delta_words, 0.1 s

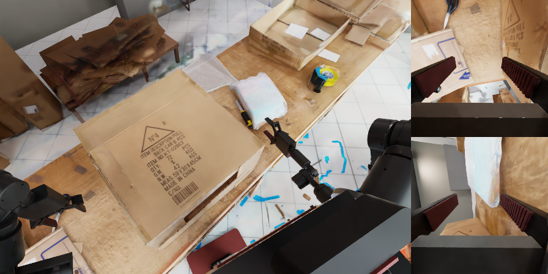R 333 1016 678, -38 30 87, 12 96 -27, 84. L -460 791 150, 0 100 -1, 87 1 50, 86. Camera 1110, 0 86 51, 100 0 0

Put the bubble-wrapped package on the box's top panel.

R left 1 down 5 near 1 tipnear 1 open 2
